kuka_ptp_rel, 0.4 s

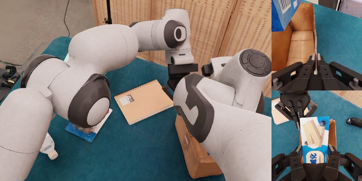R joints 19 -4 -7 -135 11 147 -74, 544 -119 258, 25 17 -95, 54 -84 -1, 52. L joints -11 50 -5 -67 -25 86 94, 582 -26 152, -58 -35 -74, -52 86 0, 3. Camera -1 -119 1001, 55 25 -80, 42 -91 0

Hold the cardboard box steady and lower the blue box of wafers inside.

R: PTP_REL {A1 -0.34, A2 1.53, A3 -0.44, A4 1.70, A5 0.79, A6 -0.07, A7 -2.26}
R: GRIP(11.7)
L: GRIP(0.0)
